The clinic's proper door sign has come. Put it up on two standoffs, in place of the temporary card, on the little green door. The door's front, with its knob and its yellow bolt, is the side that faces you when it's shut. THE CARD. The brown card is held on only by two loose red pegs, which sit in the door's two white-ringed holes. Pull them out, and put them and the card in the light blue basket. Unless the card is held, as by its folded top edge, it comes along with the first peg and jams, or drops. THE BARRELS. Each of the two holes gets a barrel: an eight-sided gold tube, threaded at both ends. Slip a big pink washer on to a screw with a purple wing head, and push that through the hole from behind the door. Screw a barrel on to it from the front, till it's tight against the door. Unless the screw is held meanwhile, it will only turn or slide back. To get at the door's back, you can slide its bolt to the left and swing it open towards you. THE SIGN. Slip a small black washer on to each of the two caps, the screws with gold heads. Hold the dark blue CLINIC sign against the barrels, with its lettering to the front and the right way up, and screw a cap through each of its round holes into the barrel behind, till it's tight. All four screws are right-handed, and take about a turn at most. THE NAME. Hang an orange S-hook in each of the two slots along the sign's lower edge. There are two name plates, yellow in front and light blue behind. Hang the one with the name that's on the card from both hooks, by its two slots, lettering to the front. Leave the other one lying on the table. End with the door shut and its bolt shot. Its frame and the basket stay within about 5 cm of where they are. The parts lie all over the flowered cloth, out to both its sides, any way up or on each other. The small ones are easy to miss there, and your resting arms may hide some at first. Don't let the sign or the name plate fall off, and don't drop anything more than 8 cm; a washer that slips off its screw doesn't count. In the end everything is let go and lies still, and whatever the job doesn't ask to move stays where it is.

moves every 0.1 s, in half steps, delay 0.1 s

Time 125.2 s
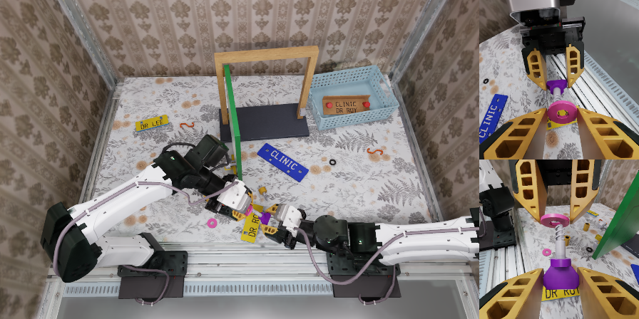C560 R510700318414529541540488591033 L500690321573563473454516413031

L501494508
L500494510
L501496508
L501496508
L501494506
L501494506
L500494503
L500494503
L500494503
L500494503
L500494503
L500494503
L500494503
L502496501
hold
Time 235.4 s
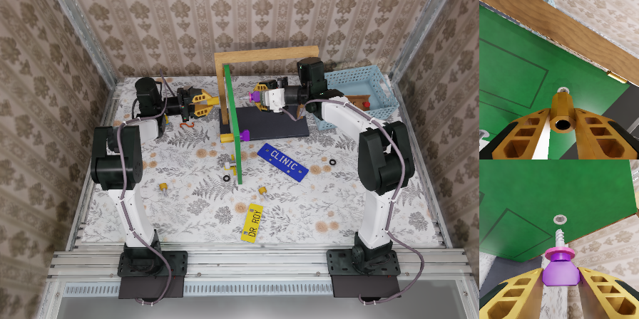C560 R506684411410533529492423563033 L473682406599502516494411545024

L504496495
L500496497
hold
hold
hold
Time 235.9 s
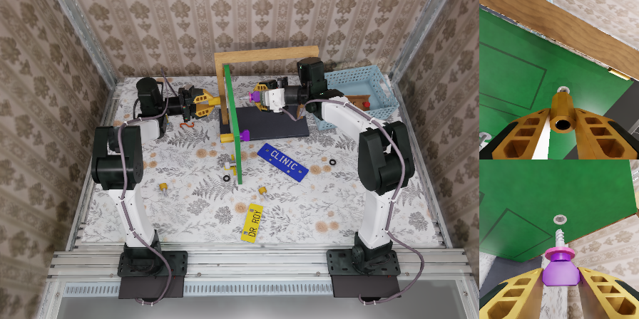C560 R506684411410533529492423563033 L474682405599502515495409542024

L498494499
L498492499
L498492499
L498490499
L500488500
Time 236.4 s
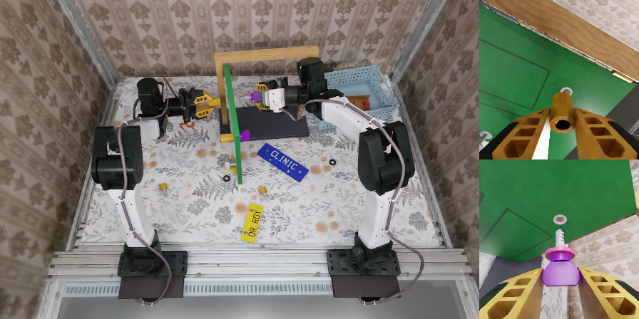C560 R506684411410533529492423563033 L474683405599502515495410544024

L500488500
L500490500
L500492500
L500494500
hold
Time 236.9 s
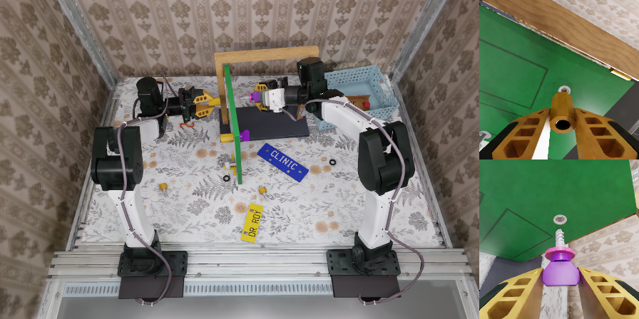C560 R506684411410533529492423563033 L474682405599502515495410543024

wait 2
R493500500 L506496502503500500490
R488498499 L513496502506500499490
R484498501 L518494503508500499490
R480498500 L522494504510500500490
R482498501 L517496508508498499490
R485498504 L516498509508498499490
R490498507 L516496512508496499490
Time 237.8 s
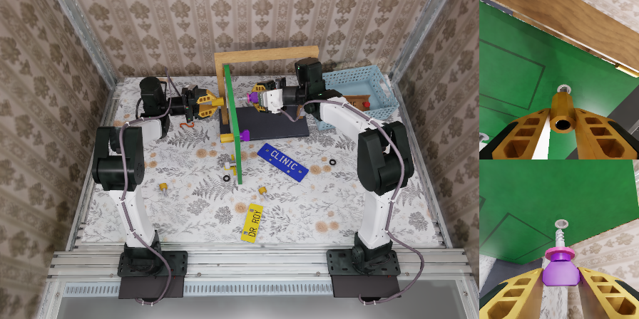C560 R504684411410533528491423563033 L477681404599501512496409541024

R491498508 L513500512507496500490
R490498507 L510502513506496499490
R488498506 L508502513503494500490
R489502504 L505504514503494500490
R490506503 L506504515503494500490
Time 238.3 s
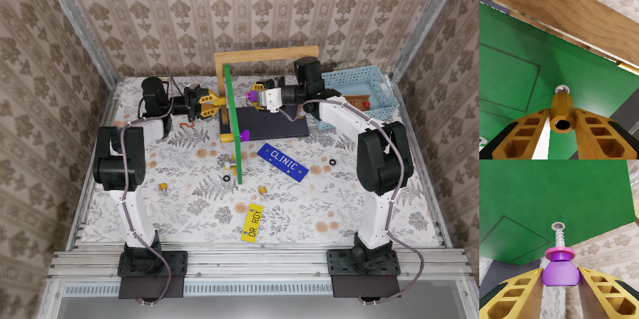C560 R504683411410533529491422562033 L478681404599501512496408539024

R495510504 L506504512
R494510505 L508504513
R495510504 L506504512
R495510504 L506504512
R495510504 L506504512
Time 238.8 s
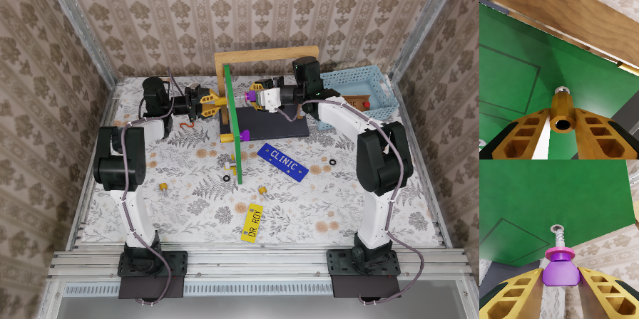C560 R503683411410533529492422562033 L479681404599501512496408539024

R496510505 L508502513
R496510505 L506504512
R498512503 L503504510
R498514503 L500504510
R499514502 L500504510
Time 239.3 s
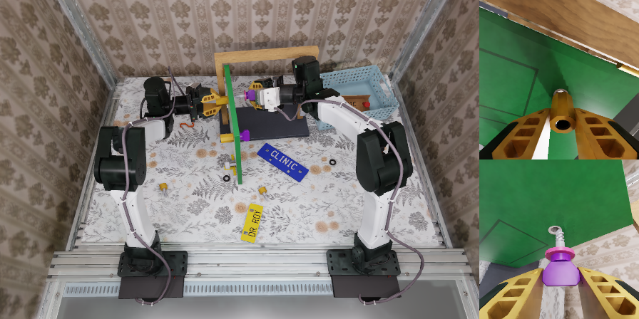C560 R502682411410533529492422562033 L480681404599501514496407538024

R500510500 L500506510
L500506507
L500506507
L501508506
L501510506
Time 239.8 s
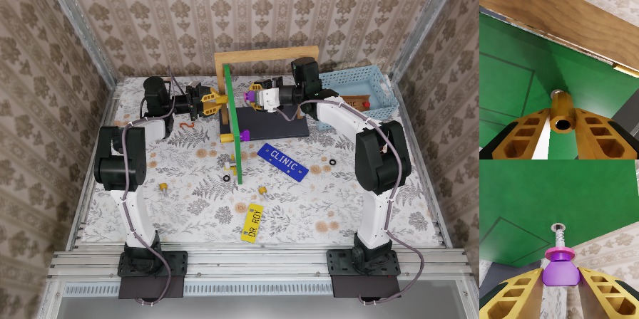C560 R502684411410533529492423563033 L480680405599501514495407536024

L500510503
L500506500
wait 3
R500502497
R500504497
R498504496
R498504496
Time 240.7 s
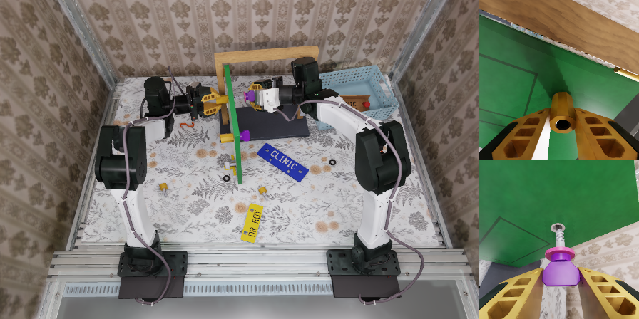C560 R502684411410533529492423563033 L480681405599501515495407537024

R498506496
R500506497
R500506497
R500506497
R500506497
R501504498
hold
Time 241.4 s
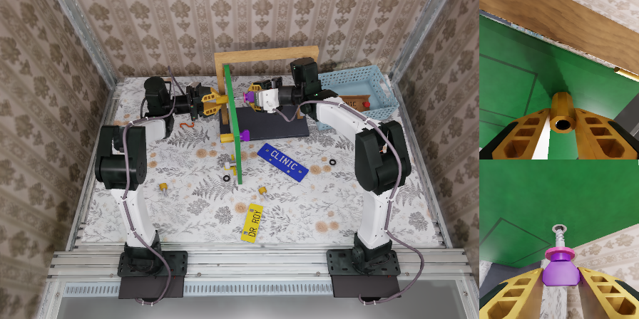C560 R502684411410533529492423563033 L480681405599501515495407537024

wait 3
R500498500
R497498500
hold
R496498499
R494498498
R493498500
R493498500
R494498501
R494498501
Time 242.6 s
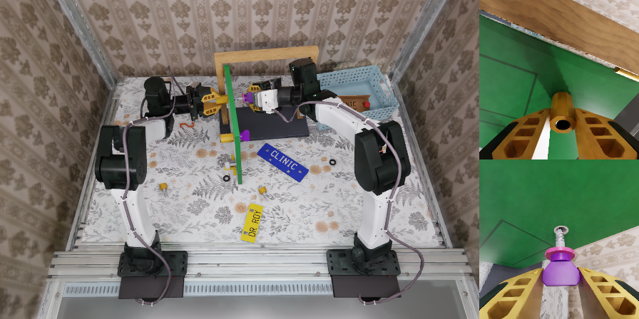C560 R501684411410534529492423564033 L480681405599501515495407537024

R494498501
R494498501
R492498501
R493498502
R493498502
R494498501
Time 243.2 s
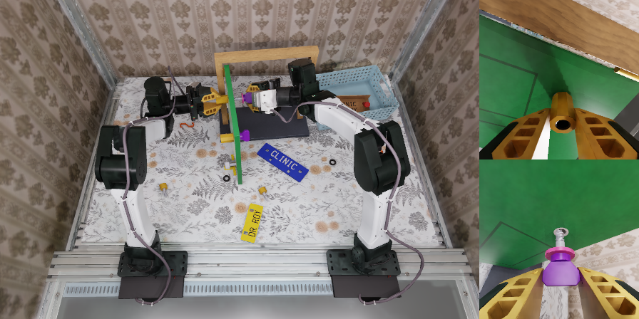C560 R500684411411534529492423563033 L480681405599501515495407537024

R494498501
R494498501
R494498501
R496498502
R496498502
R496498502
R497498500
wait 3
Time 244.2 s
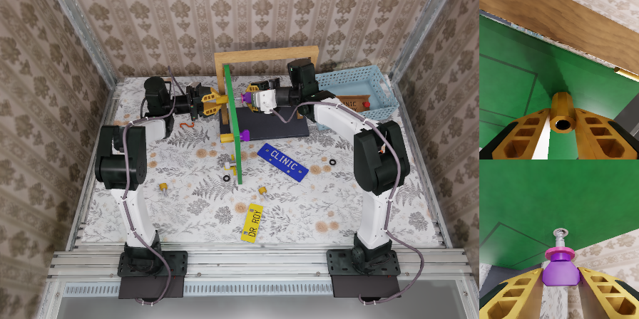C560 R500684411411534530492423563033 L480681405599501515495407537024

hold
hold
R496498499 L500502500493500500490
R490498497 L500502500487500498490
R485498496 L500502500487500498490
R485498496 L500500500490500497490
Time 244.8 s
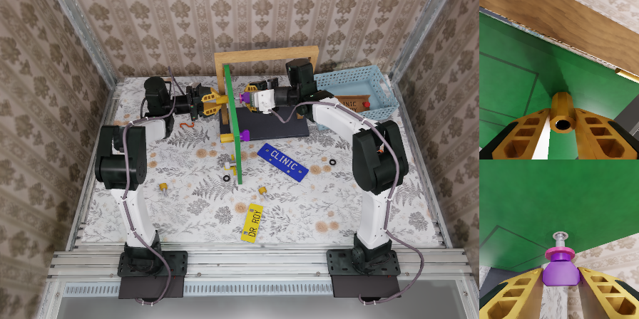C560 R498684410410533529492423563033 L480681405599501515495408540024

R486498499 L500500500525500504490
R484498498 L500500500558500509490
R484498498 L500500500586500512490
R481498496 L502498501599500514490
R481498496 L502498501617500517490
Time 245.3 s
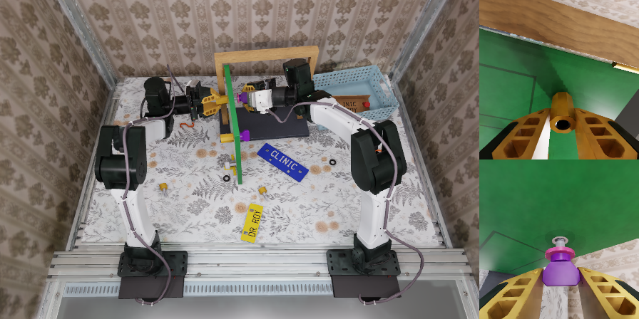C560 R497684410410533529492423563033 L480681405599501515498402521024

R481498496 L502498501633500519490
R482498497 L502496501642500521490
R488500499 L503496500649500521490
R496500499 L504494501611500515490
R496500499 L503494500573500509490
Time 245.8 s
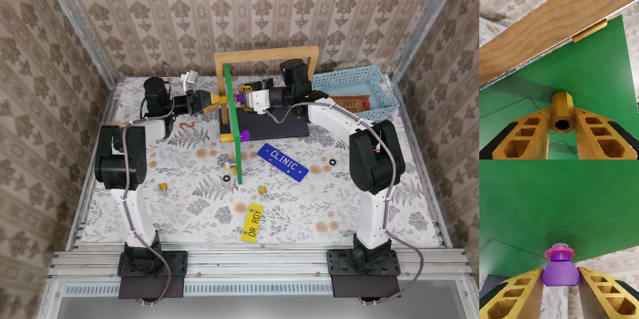C560 R495684410410533529492423563033 L479682406599501516508413451024

L503494500496502499490
L503494500434502488490
L504494501386502482490
L504496501361502479490
L506496499351502476490
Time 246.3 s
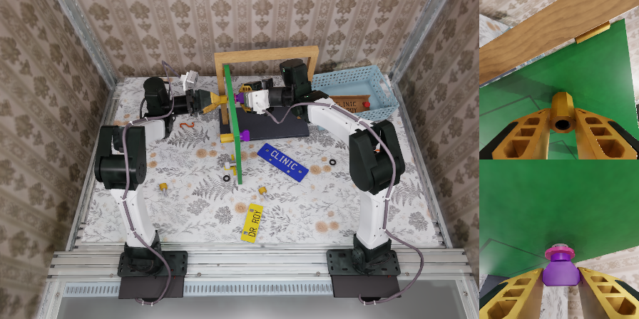C560 R495684410410534529492423563033 L479682406599501516506406468024

L506496499342502475490
L506496499384502481490
L506496499430502487490
L506496499468502493490
L506496499487502498490
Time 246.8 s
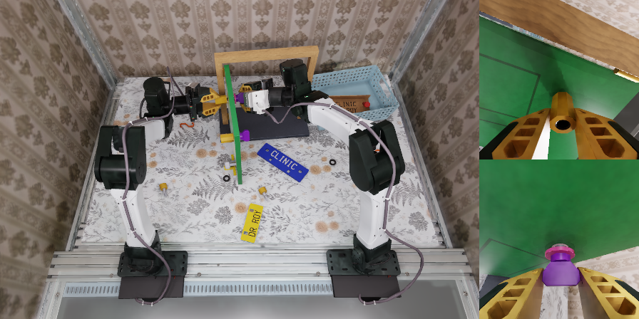C560 R495684410411534529492423563033 L479681406599501516495408539024

L506496499
L506496499
L506496499
L506496499
L506496499
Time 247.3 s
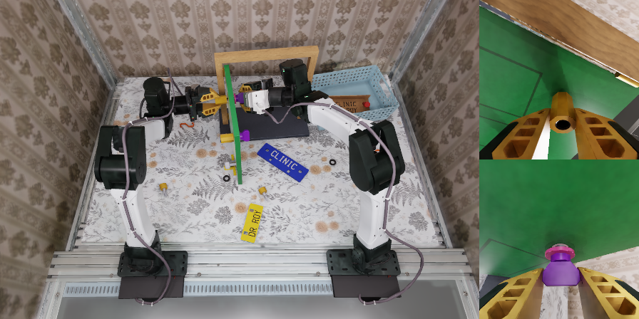C560 R495684410411534529492423563033 L479681406599501515494410544024

L506496499
L506496499
L506496499
L506496499550502507490
L504496501595502513490
L504496501633500519490
R498500499 L504494501653500522490
R496498499 L504494501665500523490
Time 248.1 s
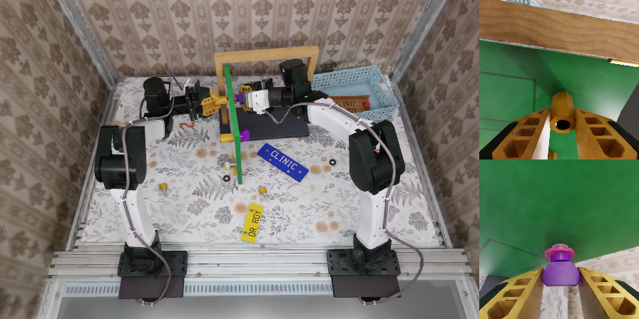C560 R495684410411534529492423563033 L479682406599501515500400507024

R496498499 L504494501671500525490
R496498499 L504494501674500525490
R496498499 L504494501675500526490
R496498499 L504494501674500525490
R496498499 L504492501674500525490
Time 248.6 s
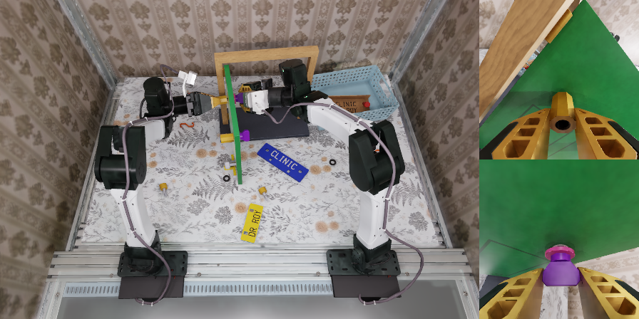C560 R494684410411534530492423563033 L479682406599500516513439422024

R496498499 L504492498674500525490
R496498499 L504492498675500526490
R496498499 L504492498675500526490
R496498499 L505494496675500526490
R496500499 L505494496674500525490
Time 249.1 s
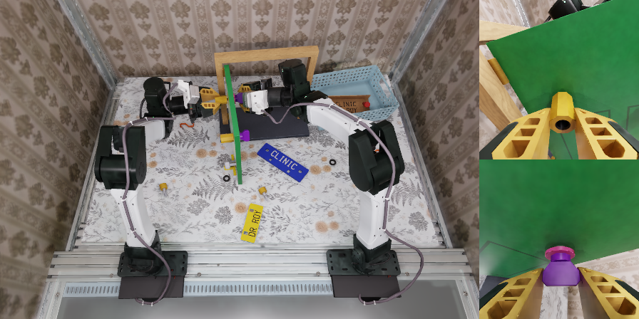C560 R494684410411534530492423563033 L479682407599500516515535408024

R496500499 L505494496672500526490
R496500499 L504494495671500525490
L504494495671500525490
L504496495671500525490
L504496495672500526490
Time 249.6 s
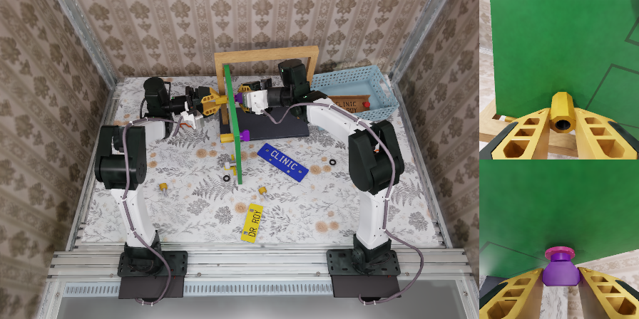C560 R494684410411534530492423563033 L479681407599499515504598481024

L504496495626502519490
L504496495579502511490
L504496495541502505490
L504498495520502503490
L504498495513502502490
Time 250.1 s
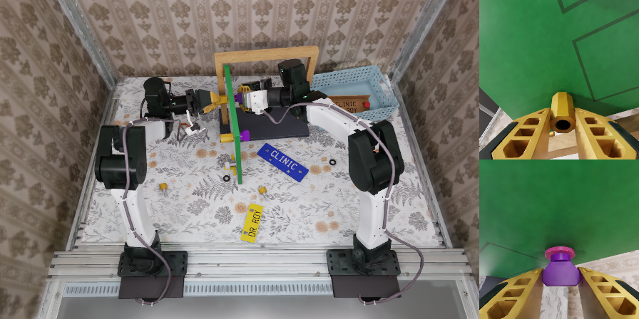C560 R494684410411534530492423563033 L479681407599500515494591540024

L504498495509502502490
L504498495
L504498495
L504498495
L502498497500502500521
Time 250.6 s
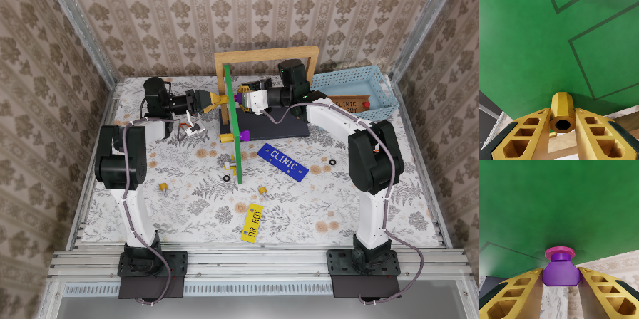C560 R494684410411534530492423563033 L479681407599500515494590544024

R500500500 L501498498500502500521
L500498500500502500519
R506498502 L488500506
R506498502 L480500510
R506498502 L480498510
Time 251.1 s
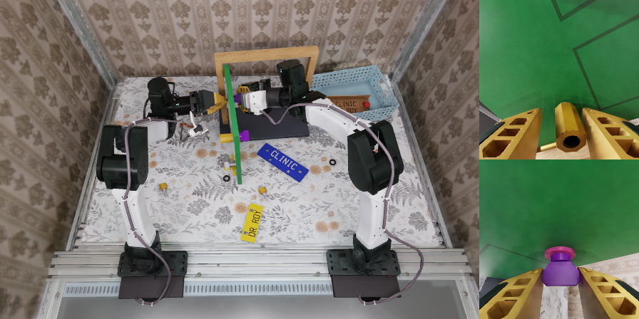C560 R493684410411534529491423563033 L482681406599500512495589544044

R504498501 L479500512455496494500
R506498502 L480500510411496486500
R504498501 L484500508372498482500
R503498502 L485502506353498480500
R504500501 L485504506341498479500
R504500501 L484504508335498477500
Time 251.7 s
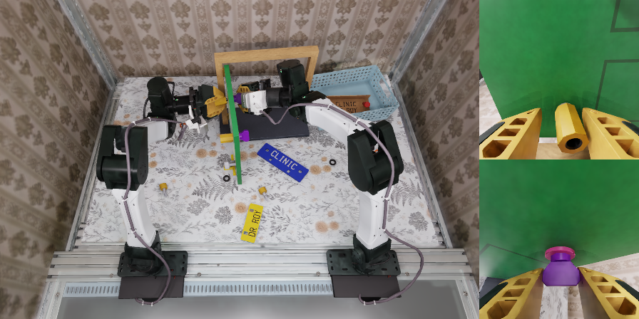C560 R493684410411534529491423563033 L482680406599499512502600493044

R504498501 L485504506331498476500
R503498502 L485504506331498476500
R503498502 L484504508331498476500
L484504508331498476500
L484504508332498477500
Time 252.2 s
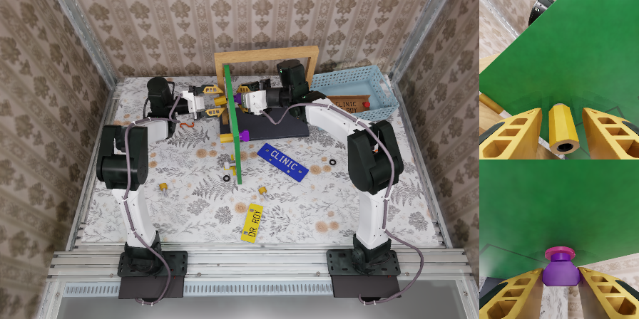C560 R493684410411534529491423563033 L482681406599499513512549414044

L484504508332498477500
L484504508332498477500
L484504508331498476500
L484504508331498476500
L486504509331498476500
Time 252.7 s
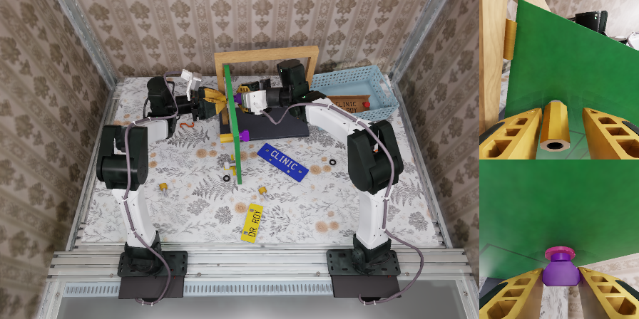C560 R493684410410534529491423563033 L482681405599500513512455411044

L486506509332498477500
L486506509334498479500
L484506511335498477500
L484506511332498477500
L486506509376498482500
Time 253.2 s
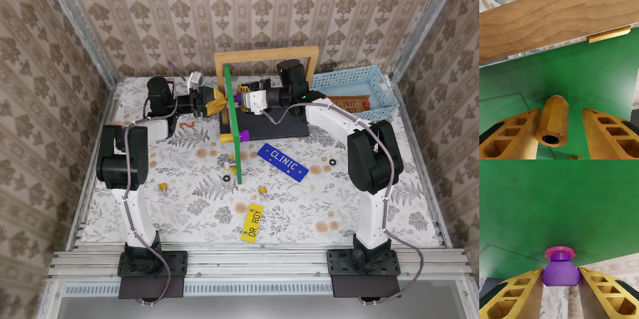C560 R493684410410534529491423563033 L482681405599500513502401488044

L484504508423498490500
L484504508459496495500
L484504508480496497500
L484504508487496498500
L484504508491496498500
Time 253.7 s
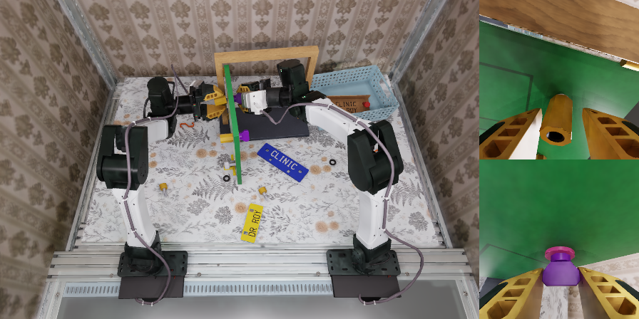C560 R493684410410534529491423563033 L482681405599500513497404529044

L486504509
L488504506
L495502504
hold
hold
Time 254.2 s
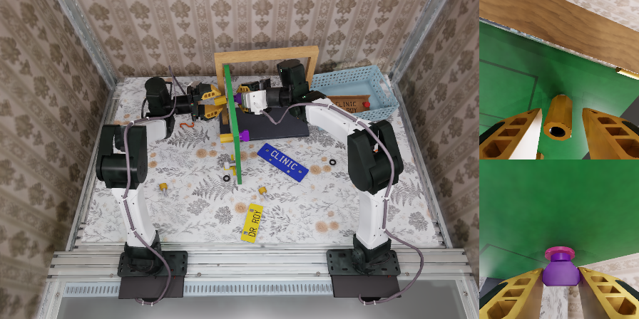C560 R493684410410534529491423563033 L480681406599500514496406533044

hold
L500500500502500501460
L500502500502500501460
L500502500502500501477
L500498503502498501477
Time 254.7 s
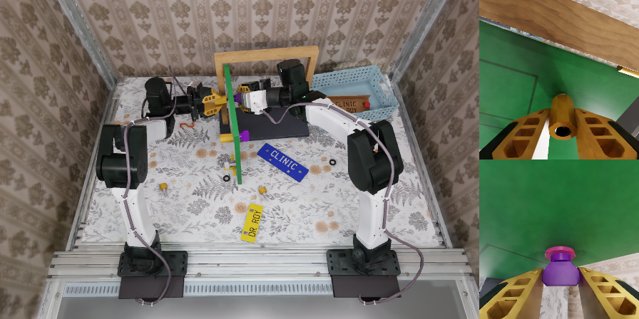C560 R493684410410534529491423563033 L480681405599500514496405532024

L500498503502498501477
hold
hold
hold
hold
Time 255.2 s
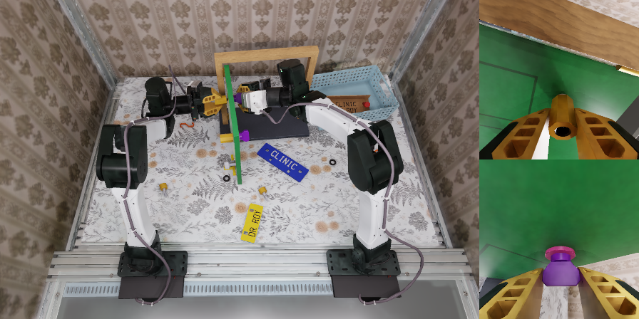C560 R493684410410534529492423563033 L480681405599501513496405530024

L500498500542500507490
R498500499 L500498500590500512490
L500498500628498518490
L500498500650498522490
L500498500662498523490
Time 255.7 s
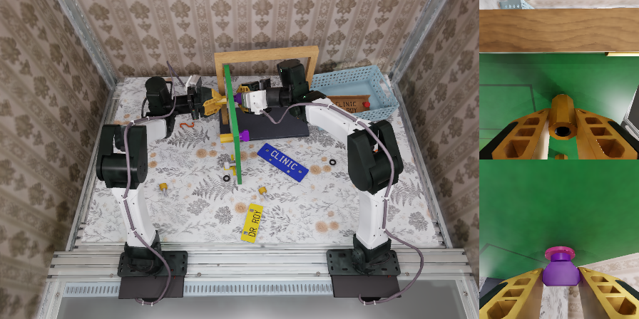C560 R493684410410534529491423563033 L480682406599501514502400492024

R498500499 L500496500666498524490
L498496499669498524490
L498496499671498525490
R497500500 L498494499671498525490
L497494498672500523490
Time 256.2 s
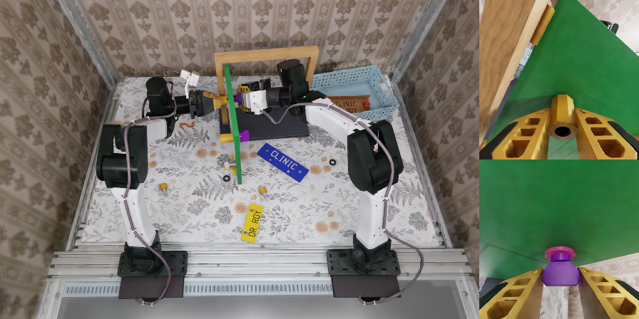C560 R493684410410534529491423563033 L481683406599500514513452413024

R496500499 L497494498652500521490
L497494498631500518490
R496500499 L495494496615500516490
R496500499 L495494496608500516490
R496500499 L495494496602500514490
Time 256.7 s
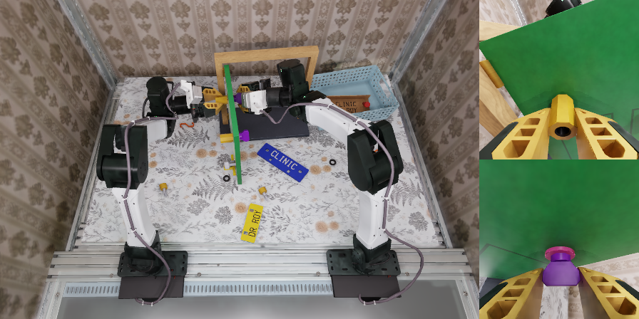C560 R493684410410534529492423563033 L481682407599500515514533407024

R496500499 L495494496599500514490
R496500499 L494494495598500513490
R496500499 L495494494596500514490
R496500499 L495494494596500514490
R496500499 L494494495596500514490
